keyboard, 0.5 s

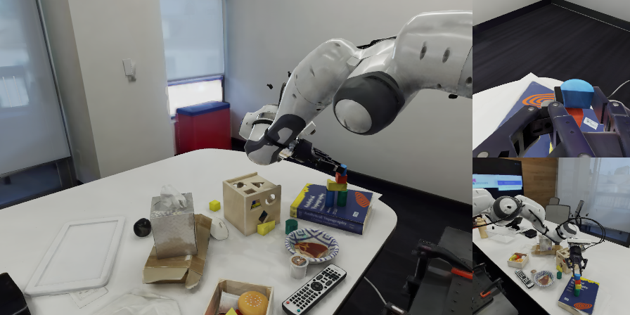R 322 411 947, 90 43 -7, -6 -2 -100, 34. Camera 599, -1 36 93, 100 2 0

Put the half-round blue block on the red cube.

> r1 x34
